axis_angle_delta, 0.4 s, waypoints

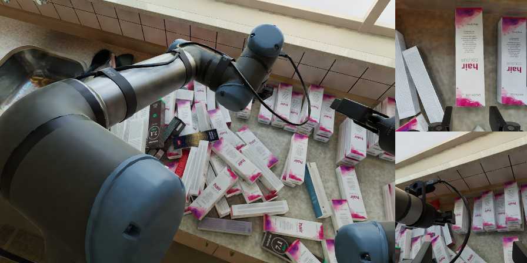R 542 -192 355, 68 41 -61, 14 -89 -44, 88. L 694 24 122, 26 2 -97, 8 -100 0, 44. Camera 153 11 791, 47 16 -87, 33 -94 1

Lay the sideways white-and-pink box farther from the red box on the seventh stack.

right position: 0.4 6.6 -3.4; rotation: 0.85 -0.39 0.36 14.5
left position: 0.0 0.0 0.0; gripper: 4.4
